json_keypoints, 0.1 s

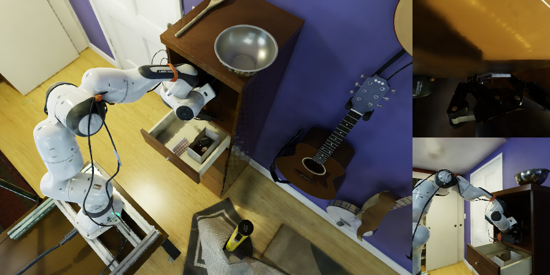R 721 25 237, 77 37 -53, -43 90 1, 86. Camera 116 -532 1284, 33 31 -89, 68 -73 0
{"arm": {"points": [629.2, -19.2, 300.0, 743.9, -22.9, 236.4, 698.2, 72.8, 237.0]}}

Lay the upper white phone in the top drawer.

{"arm": {"points": [612.1, -0.9, 300.7, 724.5, -17.2, 234.9, 688.6, 83.0, 234.8]}}
